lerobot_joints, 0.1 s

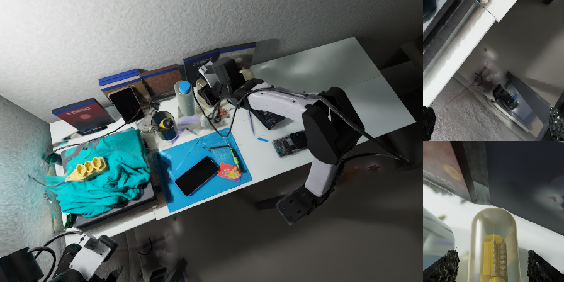R joints 7 113 74 -4 -5 -4, 524 -234 93, 71 17 -68, 22 -98 -1, 55. L joints 5 71 68 -83 18 68, 202 276 183, 10 -29 -95, -90 -42 4, 88. Camera 147 -1 768, 27 -19 -94, -56 -83 1
{"right_j1.pos": 7.0, "right_j2.pos": 113.0, "right_j3.pos": 74.4, "right_j4.pos": -4.4, "right_j5.pos": -5.1, "right_j6.pos": -3.6, "right_grip.pos": 59, "left_j1.pos": 4.6, "left_j2.pos": 70.7, "left_j3.pos": 68.2, "left_j4.pos": -82.6, "left_j5.pos": 17.8, "left_j6.pos": 67.8, "left_grip.pos": 94}

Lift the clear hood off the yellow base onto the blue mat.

{"right_j1.pos": 7.0, "right_j2.pos": 113.0, "right_j3.pos": 74.4, "right_j4.pos": -4.4, "right_j5.pos": -5.1, "right_j6.pos": -3.6, "right_grip.pos": 59, "left_j1.pos": 4.6, "left_j2.pos": 70.8, "left_j3.pos": 69.3, "left_j4.pos": -81.1, "left_j5.pos": 18.5, "left_j6.pos": 67.7, "left_grip.pos": 93}
